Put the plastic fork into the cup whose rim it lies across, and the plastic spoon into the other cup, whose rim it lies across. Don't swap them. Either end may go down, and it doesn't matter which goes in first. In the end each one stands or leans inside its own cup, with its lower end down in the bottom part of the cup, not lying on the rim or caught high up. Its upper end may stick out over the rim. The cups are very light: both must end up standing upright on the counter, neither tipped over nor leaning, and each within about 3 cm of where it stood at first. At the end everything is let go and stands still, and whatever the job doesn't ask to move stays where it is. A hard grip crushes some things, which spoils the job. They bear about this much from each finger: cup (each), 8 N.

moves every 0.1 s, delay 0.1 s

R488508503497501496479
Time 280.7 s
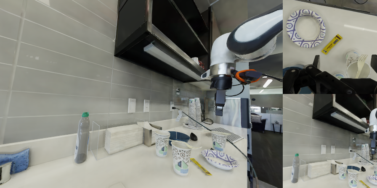C495 R580513356497600506440503420088e649433254

R476515506493502492479
R473516507492503491482
R464519509490504489469
R460520511488504488477
R456520512487505487478
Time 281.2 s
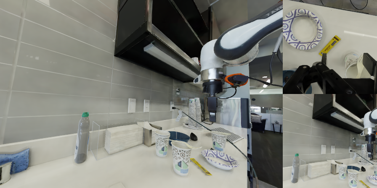C495 R574519357505600500439503421061e642431262

R465514510489504490488
R463515511489505489483
R462515510488505489485
R458516510486506488489
R465512508489505490500
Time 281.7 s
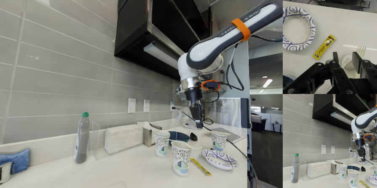C495 R562526360519597488436503423030e625432279

R462515510489505490496
R462515510488505490500
R461514509488505490500
R463512509489505490500
R467511508490505491500
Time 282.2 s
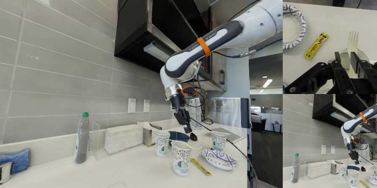C495 R551533362530592475433501425025e609439294

R471508507492504493500
R475505506493504494500
R479503504494504495500
R482501503495503496500
R484500502495503497500
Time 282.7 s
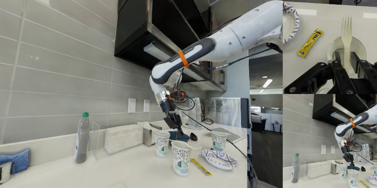C495 R543538365536587467432501427025e598448304

R485499501496503497500
R485499500496503497500
R486500500496503497500
R488499499497503497500
R491498499497503498500
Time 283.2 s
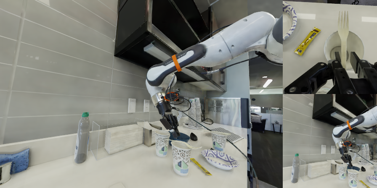C495 R540540366538585464431500428025e594453308

R493497498498502499500
R494495498498502499500
R495495497
R496495497
R496496497
